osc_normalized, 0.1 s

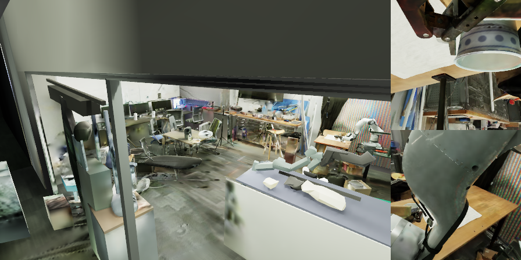R 597 287 123, 82 -56 -12, 57 82 -3, 68. Camera 66 5241 1471, 65 -70 -29, -73 -68 0

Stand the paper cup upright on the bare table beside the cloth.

[-0.005, 0.004, -0.044, -0.004, -0.004, -0.004, -0.59]
